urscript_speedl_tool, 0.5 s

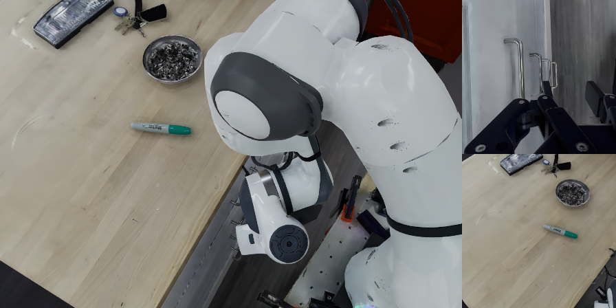R 97 1035 333, -1 91 41, 84 23 -49, 42. Camera 819, 0 89 46, 100 0 0

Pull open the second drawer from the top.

speedl(in_tool([0.006, -0.006, 0.013, 0.08, -0.04, -0.04]), a=5)
rq_move(134)
